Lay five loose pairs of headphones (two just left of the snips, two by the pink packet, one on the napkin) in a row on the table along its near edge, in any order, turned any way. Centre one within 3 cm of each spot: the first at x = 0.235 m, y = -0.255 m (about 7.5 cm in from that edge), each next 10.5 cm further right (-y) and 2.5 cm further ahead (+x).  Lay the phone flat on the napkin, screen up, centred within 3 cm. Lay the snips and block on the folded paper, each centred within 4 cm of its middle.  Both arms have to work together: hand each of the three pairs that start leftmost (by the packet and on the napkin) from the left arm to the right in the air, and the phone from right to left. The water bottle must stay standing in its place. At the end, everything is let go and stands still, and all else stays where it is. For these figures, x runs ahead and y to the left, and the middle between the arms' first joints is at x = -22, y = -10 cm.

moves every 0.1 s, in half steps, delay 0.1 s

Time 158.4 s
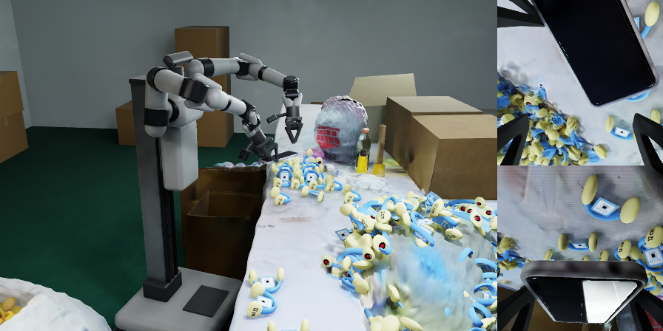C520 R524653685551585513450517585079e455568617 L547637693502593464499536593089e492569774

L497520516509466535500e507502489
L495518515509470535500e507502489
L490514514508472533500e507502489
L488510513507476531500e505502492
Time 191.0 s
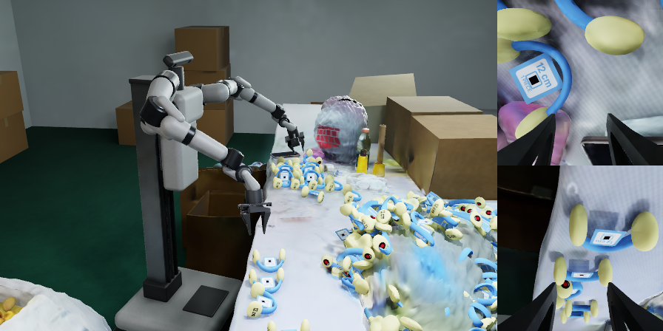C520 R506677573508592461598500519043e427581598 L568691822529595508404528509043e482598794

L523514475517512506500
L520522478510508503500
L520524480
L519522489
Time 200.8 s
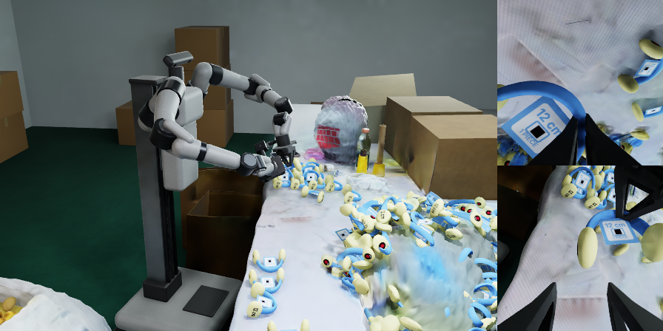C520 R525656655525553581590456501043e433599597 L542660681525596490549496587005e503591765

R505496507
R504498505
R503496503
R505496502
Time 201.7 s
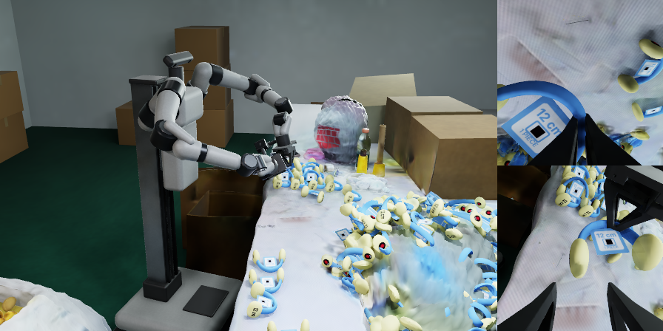C520 R526654656526550583589454500043e433600597 L542660681525596490549496587005e503591765

R504512516504500505500
R507522531506498511500
R508526538506498511500
R506524532503500508500
R501518519
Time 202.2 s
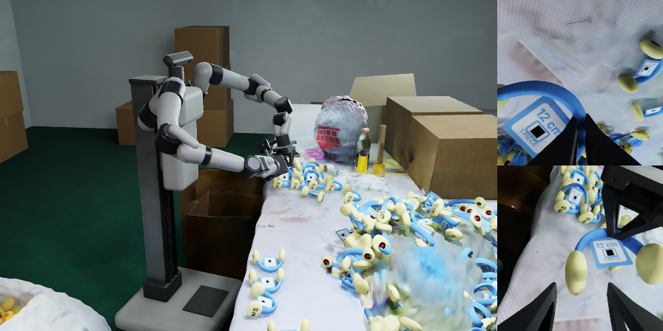C520 R528656662524547585590457499043e436604598 L542660681525596490549496587005e503591765

R501516515
R503516514
R504516516
R500516513
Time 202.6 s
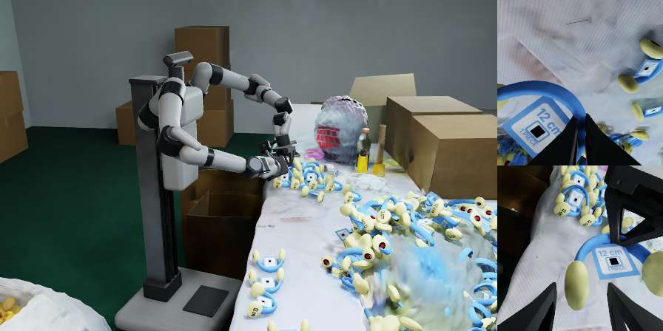C520 R529658666523547585591458499043e438605599 L542660681525596490549496587005e503591765

R502514510
R501514508
R501514508
R500514506
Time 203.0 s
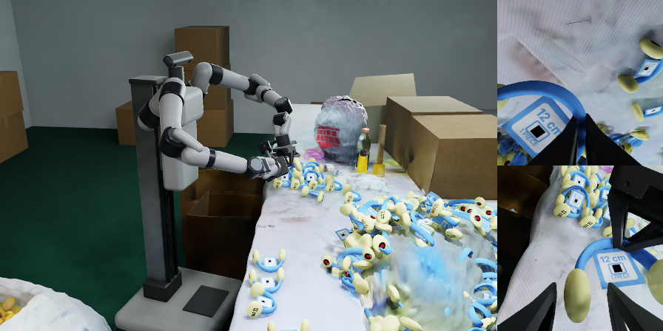C520 R529659668523547585591458499043e439607600 L542660681525596490549496587005e503591765

R501512504
R501510502499500503495
R501510502499500503495
R499508503499500503490
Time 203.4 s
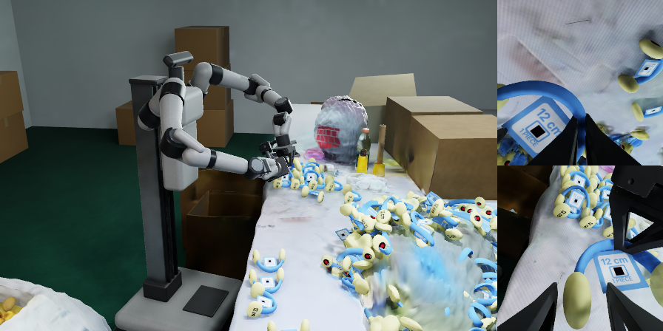C520 R529660669523547585591458499040e439607600 L542660681525596490549496587005e503591765

R498508501498500501490
R497508499498500501490
R497506499499500503490
R499504498499500503490
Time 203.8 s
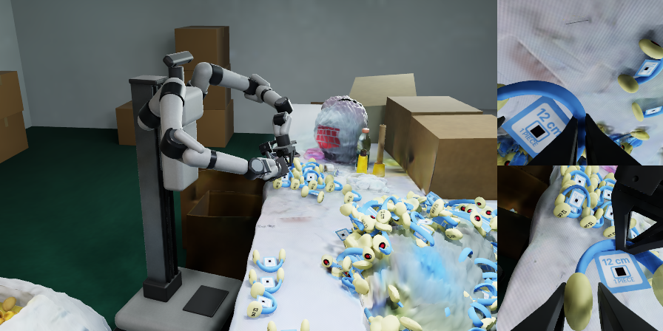C520 R529660669523547585591458499024e440608600 L542660681525596490549496587005e503591765

R497504499499500503490
R499504498498500501491
R501502497498500501492
R502500499500500500493
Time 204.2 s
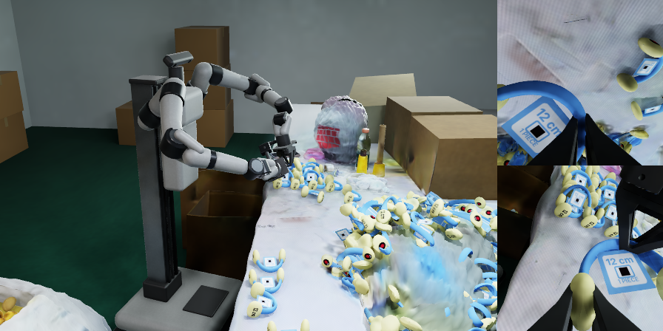C520 R529661669523547585591458499013e440608600 L543660682526596490549496587005e503591765

R502502499500502500495
R500502500500500500495
R499500498500500500505
R499500498
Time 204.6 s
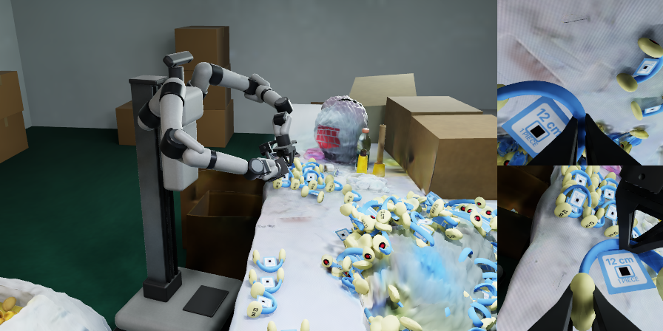C520 R529661669523547585591458499013e440608600 L543660682526596490549496587005e503591765

R500500500
hold
L500500500500500500539
L500500500500500500539
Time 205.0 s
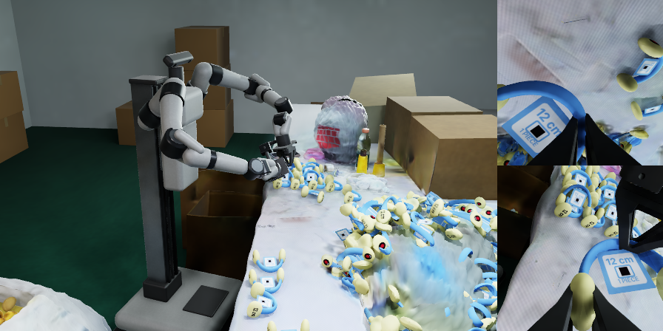C520 R529661669523547585591458499013e440608600 L543660682526596490549496587011e503591765

L501500502499500498526
L501500502499500498507
hold
hold
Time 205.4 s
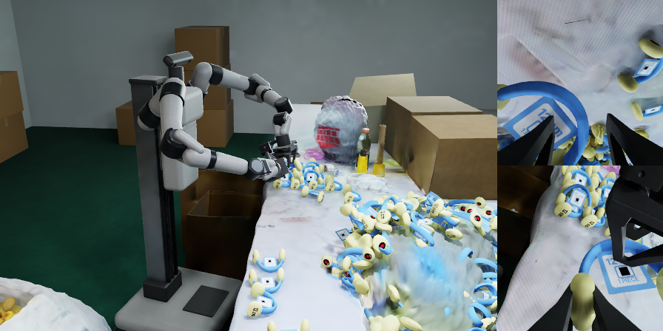C520 R529661669523547585591458499013e440608600 L543659681525596490549496587043e503591765

hold
L494480500
L490460502
L486436507
L483422513
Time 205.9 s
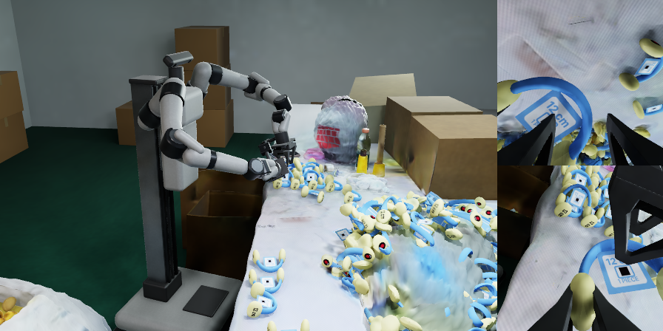C520 R529661669523547585591458499013e440608600 L541655681524596489549497587043e503588766

L487430511
L493446509
L496472508
L498490505
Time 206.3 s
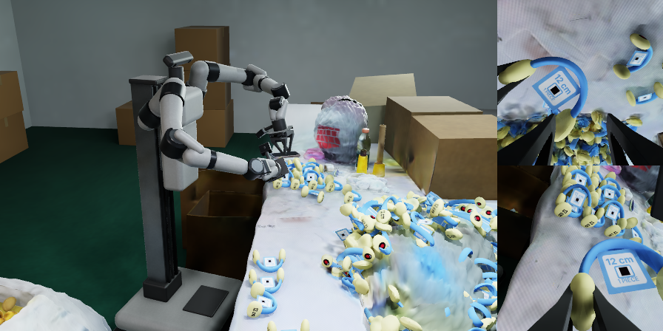C520 R529661669523547585591458499013e440608600 L538644682525596489549497587043e500581768

L500498504
L500498504
L501498502
hold
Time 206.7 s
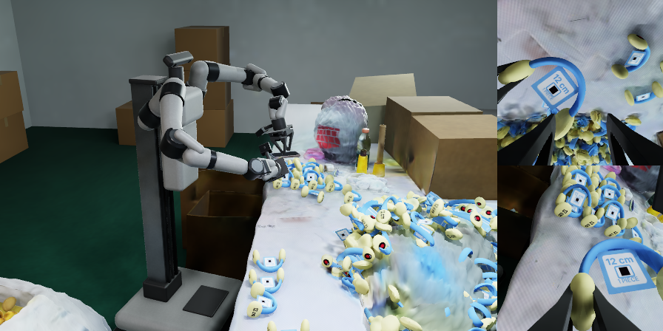C520 R529661669523547585591458499013e439608600 L538643683526596490549496587043e500580769

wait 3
R504512475505514507500e490500495
R505544411516546520500e458504486
R497596320523588534500e423502477
R459648236522618547500e398496474
R456608318508576533500e434492484
